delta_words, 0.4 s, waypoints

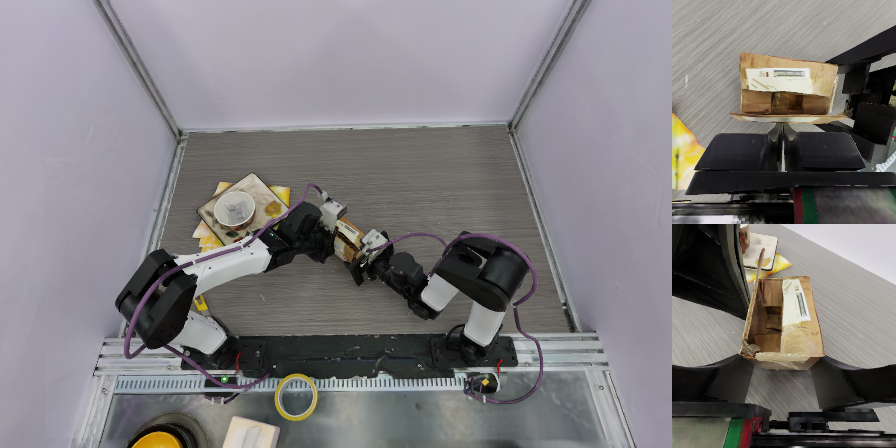R 30 899 431, -67 23 71, 70 -11 70, 81. L -40 866 429, 56 70 45, 74 -16 -66, 0. Camera 944, -3 86 50, 100 3 0

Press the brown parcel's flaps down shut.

R left 5 near 5 ccw 2 close 40 L right 3 up 52 away 7 tipaway 2 tipright 2
